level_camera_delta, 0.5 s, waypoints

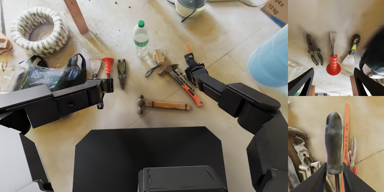R 306 878 379, 9 82 56, 91 -29 28, 28. L -184 804 253, -3 94 35, -100 -2 -4, 71. Camera 951, 3 97 24, 100 -3 0

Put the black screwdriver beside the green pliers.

R503496503501500499472 L500500500500500500501
